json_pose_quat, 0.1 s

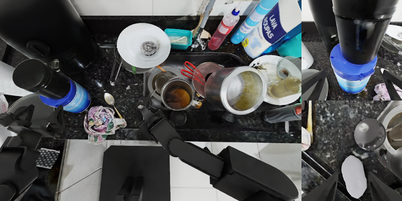R 352 -131 45, 32 27 -91, 64 -77 0, 52. L 371 222 182, 94 -1 -34, -1 -100 1, 99. Camera 283 -146 624, 26 2 -97, 1 -100 -1
{"right": {"position": [0.352, -0.131, 0.045], "rotation": [0.073, -0.918, -0.334, -0.201], "gripper": 0.052}, "left": {"position": [0.371, 0.222, 0.182], "rotation": [0.006, 0.819, -0.003, 0.574], "gripper": 0.099}}

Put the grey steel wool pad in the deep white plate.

{"right": {"position": [0.356, -0.128, 0.044], "rotation": [0.076, -0.911, -0.353, -0.200], "gripper": 0.060}}
